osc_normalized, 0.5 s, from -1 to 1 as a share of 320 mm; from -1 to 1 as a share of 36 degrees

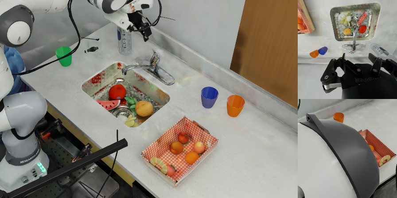R 618 -24 288, 19 -4 -98, 7 100 -3, 88. Camera -265 -872 1288, 49 44 -75, 67 -74 0

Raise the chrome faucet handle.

[-0.002, 0.003, -0.004, -0.005, 0.003, 0.000, -1.00]
